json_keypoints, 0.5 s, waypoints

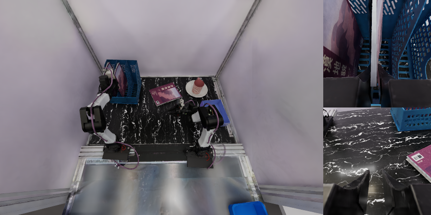R 279 -70 107, 5 100 -4, 100 -5 -4, 23. L 479 369 197, 93 2 -36, 4 -100 5, 6. Camera -189 -31 975, 50 2 -86, 5 -100 1
{"right": {"points": [273.2, -189.9, 111.8, 257.9, -69.0, 107.4, 301.0, -71.3, 105.6]}, "left": {"points": [366.9, 366.4, 240.3, 479.3, 355.8, 197.7, 478.4, 381.4, 196.5]}}

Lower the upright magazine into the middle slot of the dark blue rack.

{"right": {"points": [266.4, -187.1, 110.1, 259.0, -65.4, 108.4, 301.3, -70.6, 101.6]}, "left": {"points": [363.8, 367.4, 238.7, 475.7, 348.0, 195.1, 474.5, 388.8, 193.0]}}
